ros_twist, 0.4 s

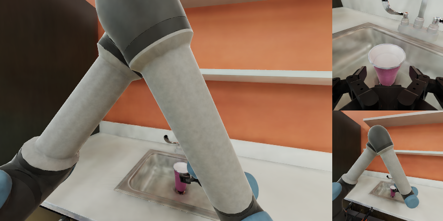R 489 -309 123, 68 56 -47, 64 -77 1, 85. Camera -62 -324 508, 95 25 -16, 27 -96 6

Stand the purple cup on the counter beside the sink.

twist: {linear: {x: 0.015, y: 0.011, z: -0.047}, angular: {x: 0.00, y: 0.00, z: 0.00}}
gripper: {position: 0.085}
